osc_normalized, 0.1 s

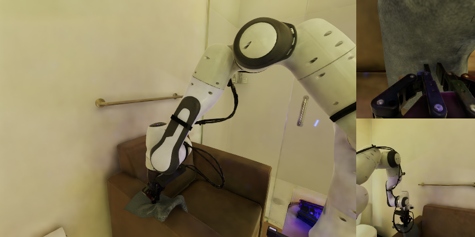R 573 156 -51, 4 0 -100, -6 100 0, 17. Camera 125 533 440, 64 -74 -21, -75 -66 3

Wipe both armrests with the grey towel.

[-0.083, -0.002, -0.002, -0.002, 0.005, 0.001, 1.00]
